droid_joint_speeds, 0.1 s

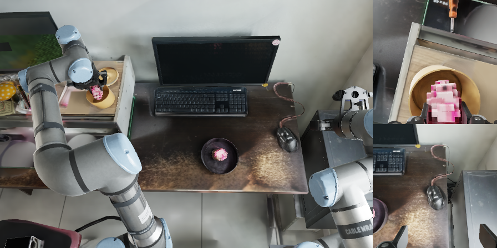R joints -72 -53 -112 -77 82 15, 373 -379 431, 49 1 -87, 1 -100 0, 88. L joints -66 -110 -76 -84 90 189, 634 460 267, 0 0 -100, -26 97 0, 42. Camera -115 5 1292, 49 6 -87, 3 -100 -5

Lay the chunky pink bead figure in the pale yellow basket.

[0.00, 0.00, 0.00, 0.00, 0.00, 0.00, 0.00, 0.00, -0.01, -0.11, 0.12, 0.00, 0.00, 0.98]
